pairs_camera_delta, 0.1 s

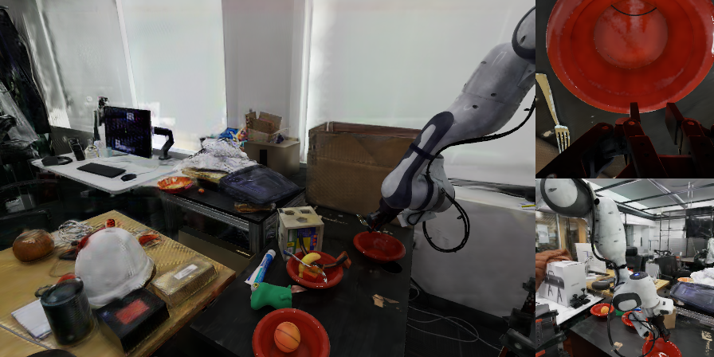R 384 180 939, -18 75 64, -91 12 -40, 30. Camera 604, 1 -94 -35

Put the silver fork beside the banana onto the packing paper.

position x=-24 y=-6 z=-23 rotation rx=+0.5 ry=+2.4 rz=+0.4 grip=+1
